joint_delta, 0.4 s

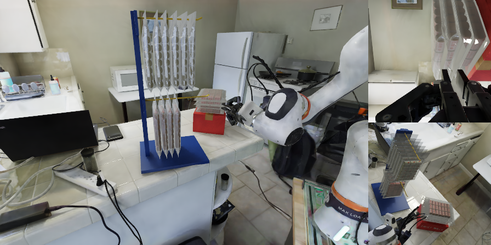R joints 4 -25 -5 -164 -139 124 62, 497 -115 187, 84 -55 -4, -3 2 -100, 16. Camera 264 652 466, 46 -78 -42, -86 -51 0

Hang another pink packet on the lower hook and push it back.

R501520495516475482512501
